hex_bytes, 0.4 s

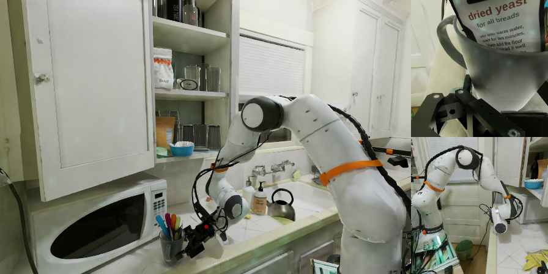R -120 506 712, -85 36 -38, -41 0 91, 77. Camera 541, 0 10 100, 100 0 0

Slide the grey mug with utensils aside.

7FD7FF7FF8137FE80A91D
